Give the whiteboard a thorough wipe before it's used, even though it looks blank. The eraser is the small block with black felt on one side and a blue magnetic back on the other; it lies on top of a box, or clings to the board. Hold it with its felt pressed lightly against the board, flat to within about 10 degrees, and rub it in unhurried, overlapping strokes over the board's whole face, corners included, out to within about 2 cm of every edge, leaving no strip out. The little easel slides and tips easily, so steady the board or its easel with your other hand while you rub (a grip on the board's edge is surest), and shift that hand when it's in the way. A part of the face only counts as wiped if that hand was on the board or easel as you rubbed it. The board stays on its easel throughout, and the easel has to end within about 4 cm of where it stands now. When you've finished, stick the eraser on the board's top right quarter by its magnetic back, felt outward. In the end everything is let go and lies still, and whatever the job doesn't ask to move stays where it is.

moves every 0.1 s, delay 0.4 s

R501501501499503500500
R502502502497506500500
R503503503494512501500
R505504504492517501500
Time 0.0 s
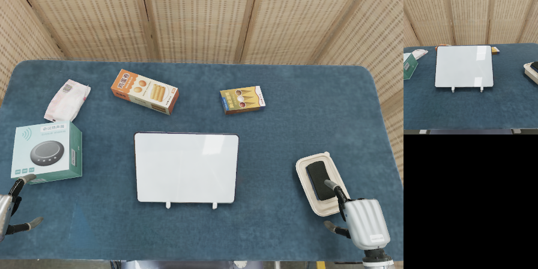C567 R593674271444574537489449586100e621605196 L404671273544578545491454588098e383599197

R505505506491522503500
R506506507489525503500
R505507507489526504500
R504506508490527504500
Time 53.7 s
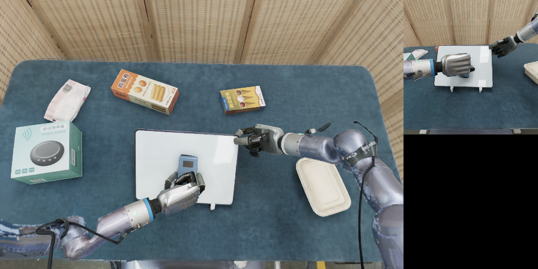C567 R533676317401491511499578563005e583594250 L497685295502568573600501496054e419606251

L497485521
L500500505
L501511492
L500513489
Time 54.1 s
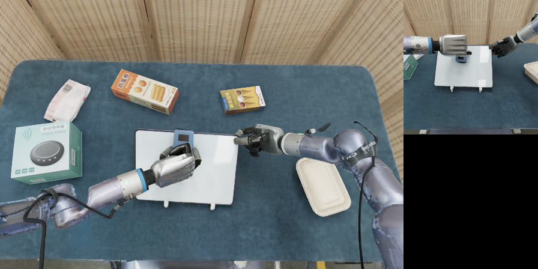C567 R533676317401491511499578563005e583594250 L494673310502568573600501496054e420595254

L499517482
L500519477
L500520476
L499520476
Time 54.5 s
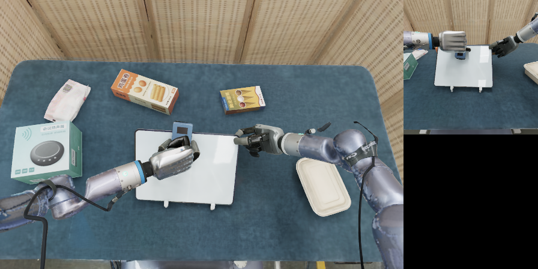C567 R533676317401491511499578563005e583594250 L493672313502566575600502495054e421594254

L499520475
L499521475
L499519477
L499516480
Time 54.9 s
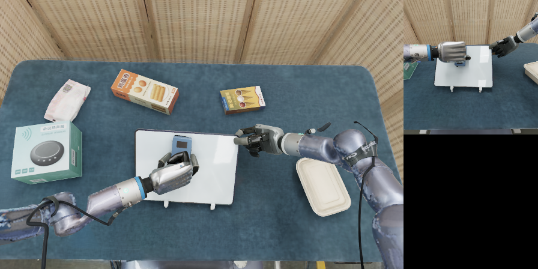C567 R533676317401491511499578563005e583594250 L493679304503566575600502495054e418601252

L499513484
L499508490
L500507492
L500507492
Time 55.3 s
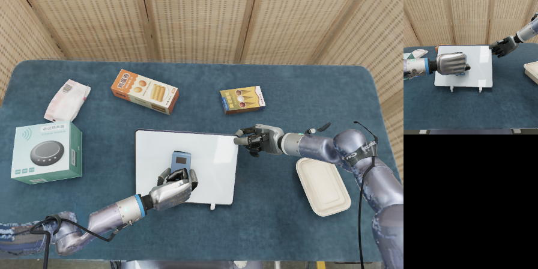C567 R533676317401491511499577563005e583594250 L492687295503566575600502495054e416608249

L500507491
L500506493
L500506494
L500505494
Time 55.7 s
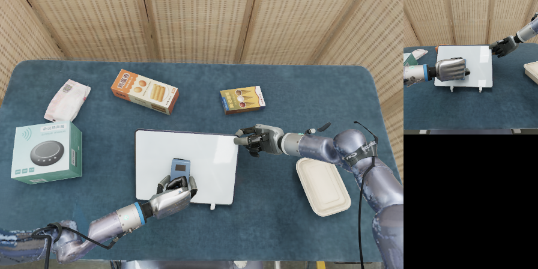C567 R533676317401491511499577563005e583594250 L492690291502566575600502495054e416611248

L499505494
L500504495
L500503497
hold
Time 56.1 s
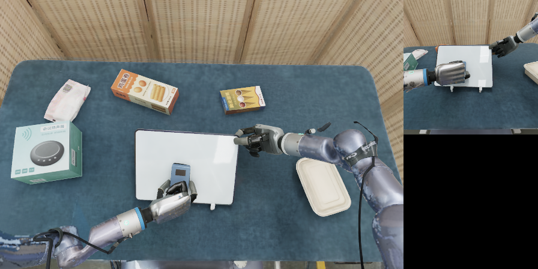C567 R533676317401491511499577563005e583594250 L492692288503567575600502495054e415613246

hold
hold
L500504495
L500508490
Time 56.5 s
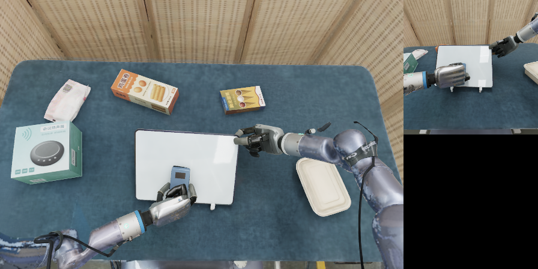C567 R533676317401491511499577563005e583594250 L492693287502567574600502495054e415614246

L500502492
L500494497
L513481515
L528473530
L535468537
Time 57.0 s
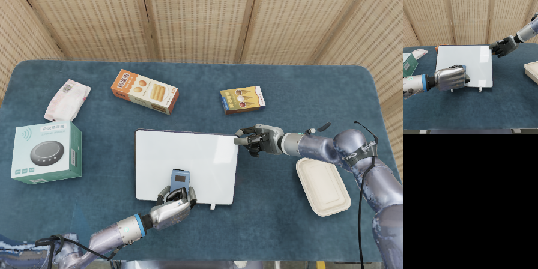C567 R533676317401491511499577563005e583594250 L492695284502567574600502495054e415615245

L534471534
L534470535
L534470536
L534470536
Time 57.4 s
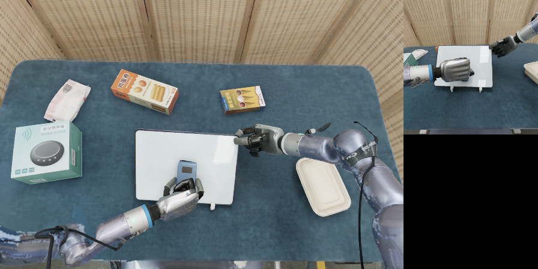C567 R533676317401491511499577563005e583594250 L498687292502567574600502495054e418610249

L535470535
L521484520
L507499504
L500512492
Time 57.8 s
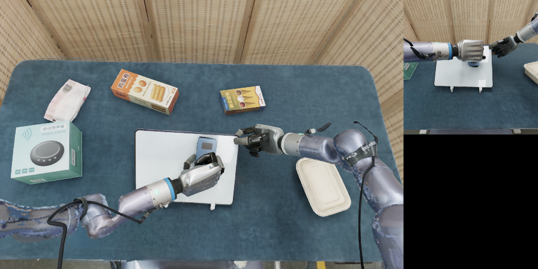C567 R533676317401491511499577563005e583594250 L512676306502567574600502495054e427602255

L500514489
L500516483
L500519477
L499521474
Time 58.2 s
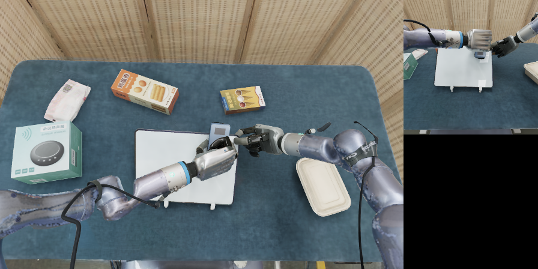C567 R533676317401491511499577563005e583594250 L519672312502567575600502495054e433599257

L498521475
L498520475
L498520475
L499521474
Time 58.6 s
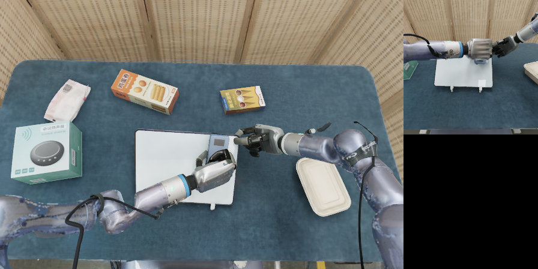C567 R533676317401491511499577563005e583594250 L519678305503566576600502495054e432605256

L499520475
L499521474
L498520475
L499515482
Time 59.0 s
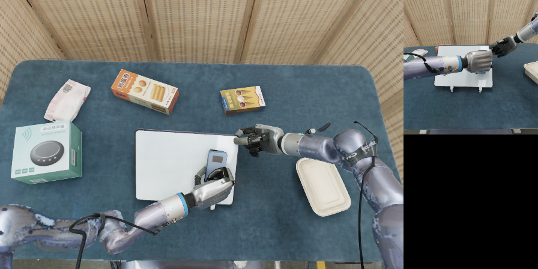C567 R533676317401491511499577563005e583594250 L518686296503566575600502495054e431613253

L499509490
L499499495
L500494496
L510484511
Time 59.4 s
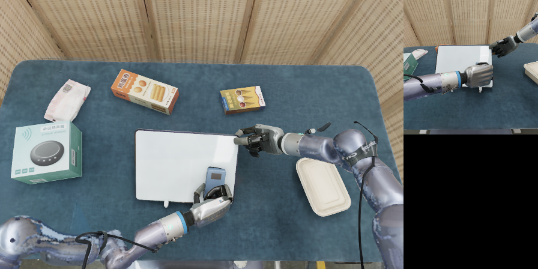C567 R533676317401491511499577563005e583594250 L518693286503567575600502495054e431620250

L520476527
L524469536
L523470535
L514484521
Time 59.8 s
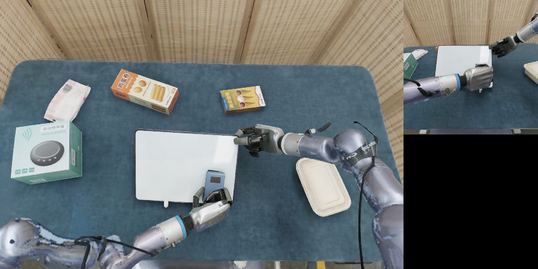C567 R533676316401491511499578563005e583594250 L518693285502567574600502495054e431620250

L505498507
L501509496
L501509494
L501512489
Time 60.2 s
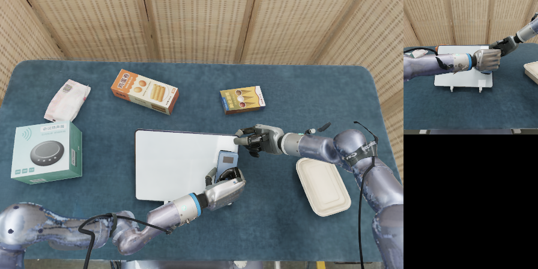C567 R533676316401491511499578563005e583594250 L526682297502567574600502496054e435612254

L501514484
L500515481
L500513484
L500511487
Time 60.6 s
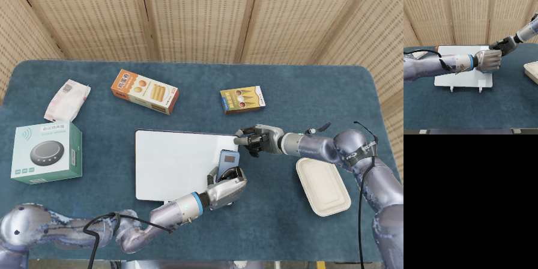C567 R533676316401491511499578563005e583594250 L527685297502567575600502495054e437614254

L500506493
L500504496
L500504495
L500505493
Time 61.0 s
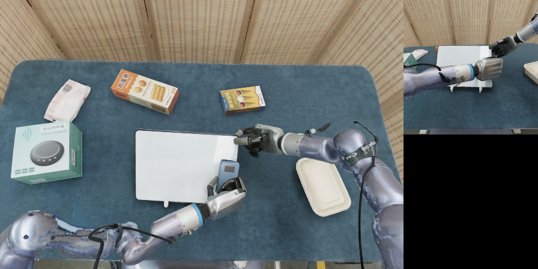C567 R533676316401491511499578563005e583594250 L527690290503566575600502495054e437619252

L499505494
L500505494
L500505494
L500503496
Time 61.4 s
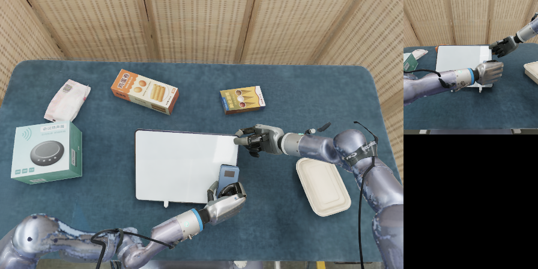C567 R533676316401491511499578563005e583594250 L527692288503566575600502495054e437621251

hold
hold
hold
hold
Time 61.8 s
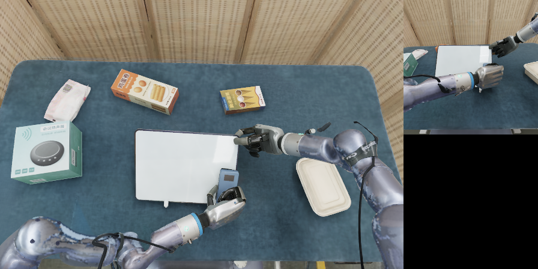C567 R533676316401491511499578563005e583594250 L527694285503567574600502495054e438623250

L500504495
L500508490
L500502491
L500494497
R500500500500500500533 L500490499499499499500
R500500500500500500533 L500491497
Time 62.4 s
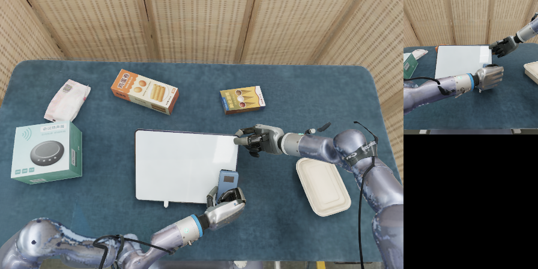C567 R533676316401491511499578563005e583594250 L527695284502567575600502495054e438623249

R499500500500500501519 L499490493496498496500
R499499501500500501505 L497487493493496494500
R500498501 L495485494489493490500
R500498501 L493485495485491487500
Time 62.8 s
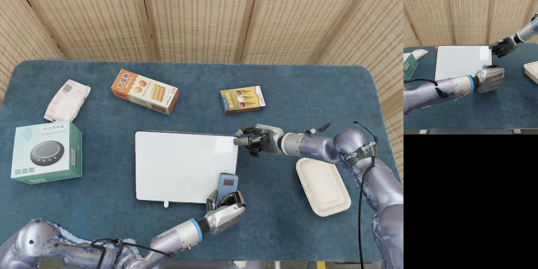C567 R533676316401491511500577563019e583594250 L527693282502567574600502495054e436623249

L491487497483489486500
L491488499483488484500
L490489499482488484500
L490488499482489484500
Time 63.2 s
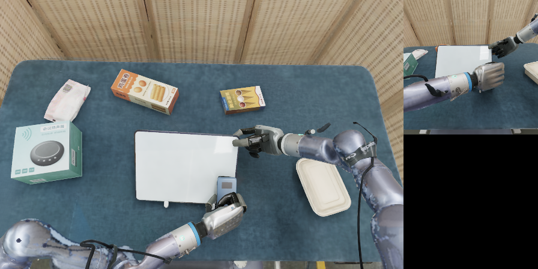C567 R533676316401491511499578563028e583594250 L525688278505576564599490503054e432623248

L490489500482489484500
L490490500483489484500
R504500500500500500509 L491489499482488484500
R508500500500500500509 L491489499482488484500
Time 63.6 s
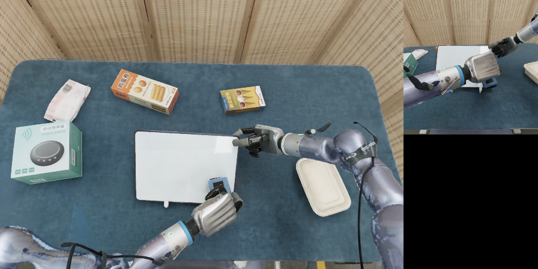C567 R533676316401490511499578563028e583594250 L522684277515589543593472525054e425624245

R517500499501500500511 L490490500482489484500
R523500496501500500509 L489492500482489484500
R525494487505501500511 L490492500482489484500
R523489479509502500509 L491492500481489484500
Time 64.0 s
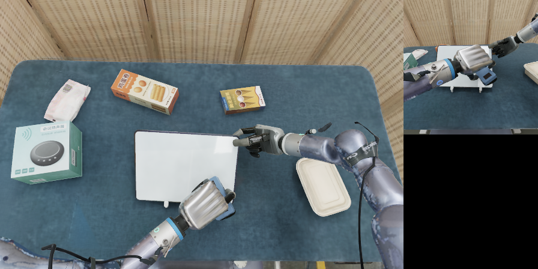C567 R534676316401490511499578563032e584594249 L518680276532592521578462549054e418626240

R512483468512504501505 L491491500481489485500
R503479461516505501500 L490492499482489485500
R487478458518505503500 L490492499482488484500
R480481460518505503500 L490492500481488484500
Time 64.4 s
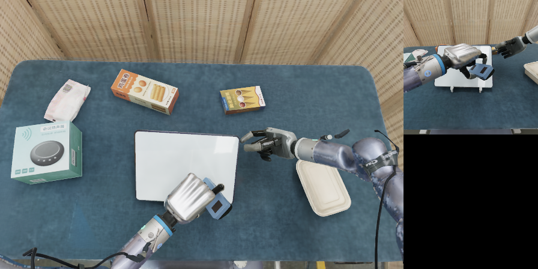C567 R542675312401490508498574568041e592593244 L514677275552585502558462572054e412627235

R469483462517504504520 L491491500481489484500
R463486465517504503520 L490492500482489484500
R463489471515503503527 L491493499482489484500
R466491476513502503521 L491493499481489484500
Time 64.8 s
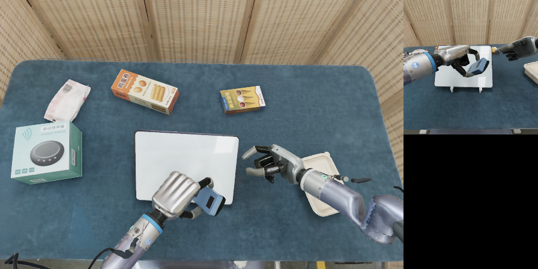C567 R539667294401486507499554584043e612594223 L510674275571569491537474589054e407628229

R476494484509502502527 L491492499481489484500
R482495489505501502521 L490492499482489484500
R493499495502500500511e494507494 L492492499484491486500
R497500498 L493493499486492488500
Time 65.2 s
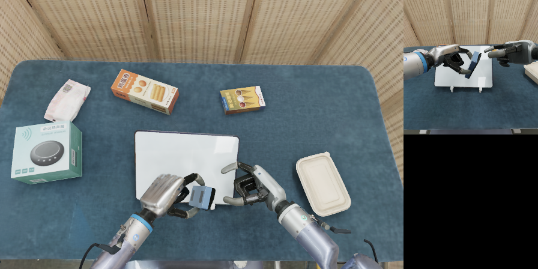C567 R524662280402481506499533594071e614621197 L507671275587547488517494598054e403628224

L496494499490494492500
L497497499494497495500
L499497500497498497500
hold
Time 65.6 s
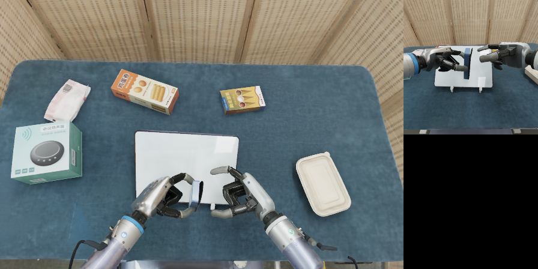C567 R518660276402479506500526596092e609631189 L503668274597524493503518598054e400627219

L501498500
L501498500
L501498500
hold
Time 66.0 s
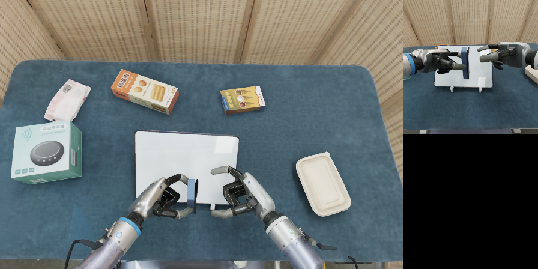C567 R518660276402479505500526597092e609631190 L502667274598517496500526597054e399627218

hold
hold
hold
R496500501500500500496
R492501501
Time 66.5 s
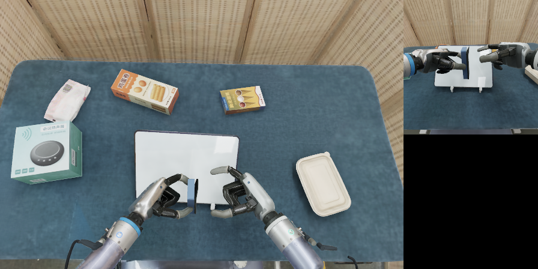C567 R518660276402479505500526597092e608631190 L502667274598517496500526597054e399627218

R486501501501500501490
R484501502500500501492
R485501502
R489502501500500500492
R491501501500500500492
R492501501
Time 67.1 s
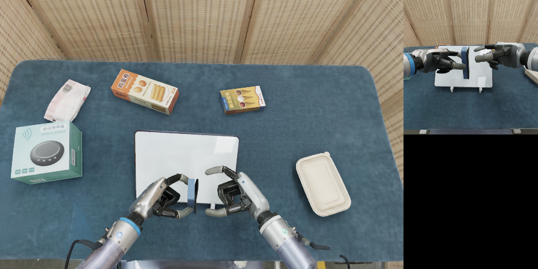C567 R513660277402478505500526597086e606634191 L502667274598517496500526597054e399627218

R493501501
R494501500
R494501500
R494501500
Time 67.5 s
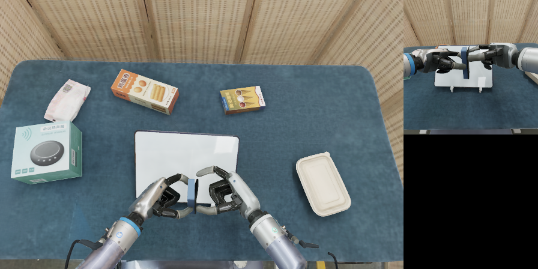C567 R509660277403478505499526596077e603637193 L502667274598517496500526597054e399627218

R496500500500500500469
R499501500500500500469
R500501501501500500492
R501501501500500500495
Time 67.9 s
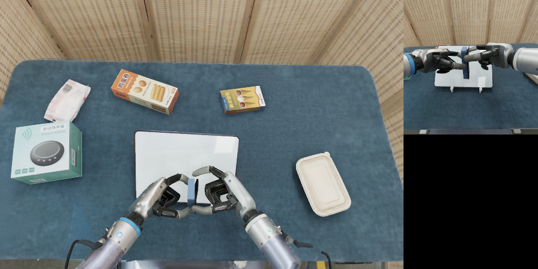C567 R506661277403478505500526596077e601638194 L502667274598517496500526597054e399627218

R501501501500500499495
R501501501500500499495
R501501501500501500505
hold
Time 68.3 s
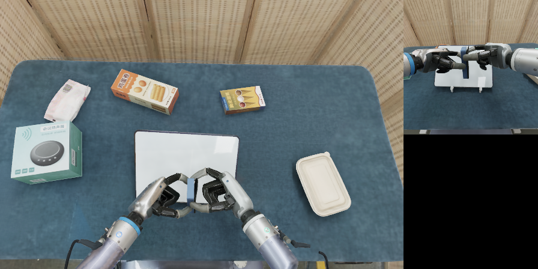C567 R505660277403478505499526597053e600639194 L502667274598517496499525597054e399627218

hold
hold
hold
L501500500500501500523
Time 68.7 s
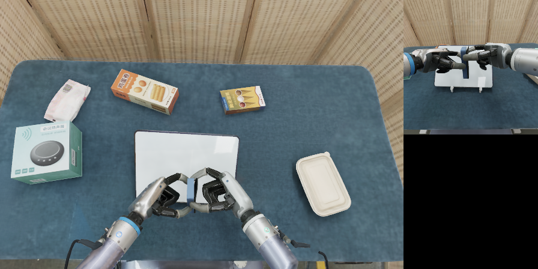C567 R505660277403478505499526597053e600639194 L502667274598517496499526597054e399627218

L501500500500501500523
L500500499500500500512
hold
hold
hold
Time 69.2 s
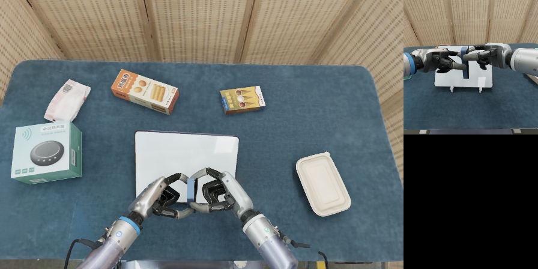C567 R505661277403478505500526597053e600639194 L502667274598517496500526597063e399627218

hold
L499500501500500500513
L499500501500500500513
L499501502500500500507
L499501502
L498501501
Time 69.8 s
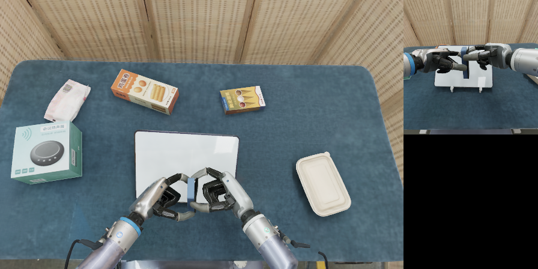C567 R505661277403478506500526597053e600639194 L502667274599517495500526597071e399627218

hold
L494500501500500500518
L489500500500500500518
L476501499502499502510
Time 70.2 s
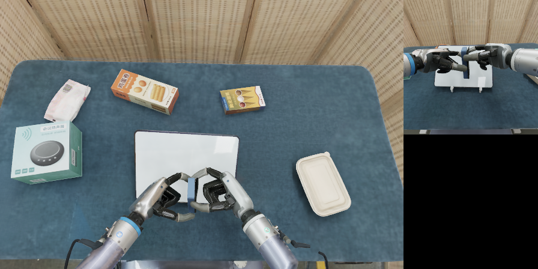C567 R505661277403478506500526597053e600639194 L502667274599516495501526597078e399626218

L466500498503499503500
R501500500502498498500 L454501495504499506500
R501501501505497496500 L447502492506500508500
R502502503509495491500 L443501490508499510500
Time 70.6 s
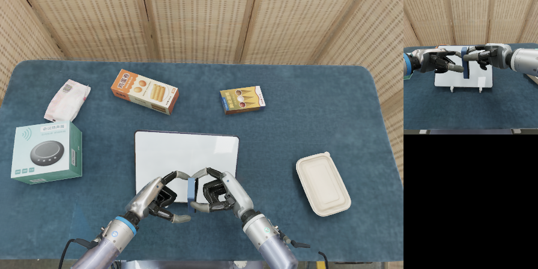C567 R505661277403478506500526597053e600639194 L498667274598517496500525597092e396624215

R503503503513493488500 L442501488509498513500
R504503504516491485500 L449498487507498513500
R504504505518490483500 L457496487506498512500
R504503506519489483500 L471495490505498508500
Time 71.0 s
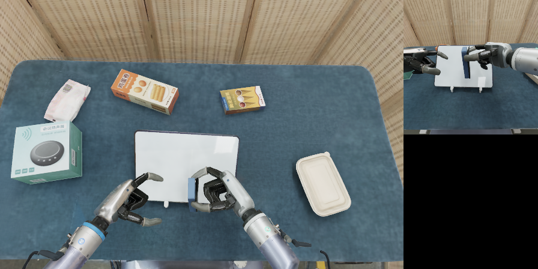C567 R506661278402482502498521598053e601639194 L479667272597525499497518598093e388614201

R504504505519489483500 L481496493503499506500
R504504505520489483500 L492497496501500503500
R504504505520489483500 L498499498
R504505505519489482500e504494509
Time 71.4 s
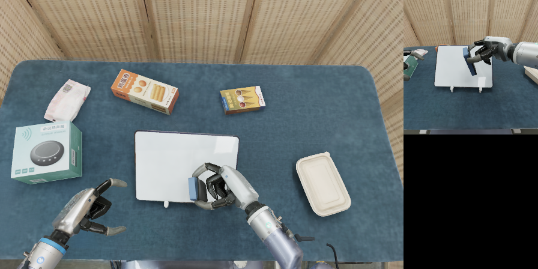C567 R507663279401506487487499599053e603636197 L459666268591540506491507599093e385604182

R504505505519489482500e503494510
R504505506519488482500
R504505506519489482500
R504505506519489483500
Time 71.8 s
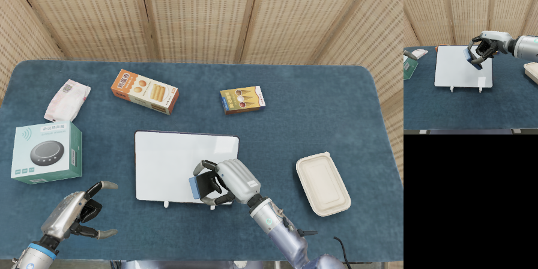C567 R509665282409535478469477592053e604634200 L456665266590543507490505599093e386601178

R504505505519489483500
R503505505519489483500
R503505505519489483500
R503505505518489483500
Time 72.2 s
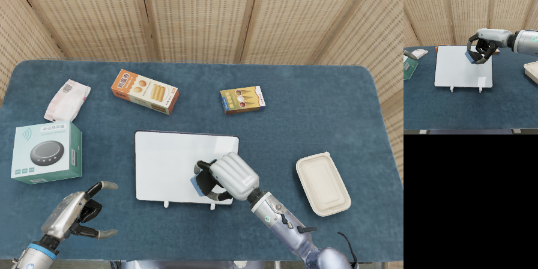C567 R511667284426564479447464577053e605633203 L456665266590543507490505599093e386601178

R503505505518489483500
R503505506519489483500
R503506506518489483500
R502506505518489483500
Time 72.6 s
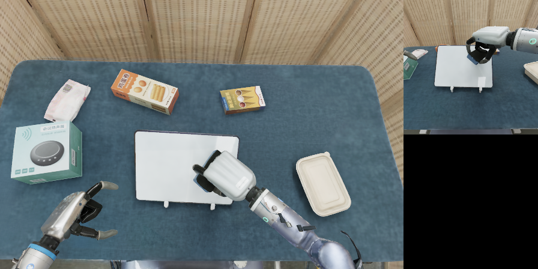C567 R514669286448585491427461556053e603635203 L456665266590543507490505599093e386601178

R503506505518489483500
R503506505518489484500
R503506506518489484500
R502509507515491486500
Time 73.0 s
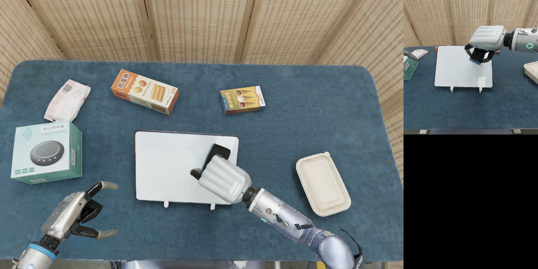C567 R515671289472596510410470533053e601636204 L456665266590543507490505599093e386601178

R502510509513492487500
R501511509509495491500
R500511509506497495500
R499510507502498498500
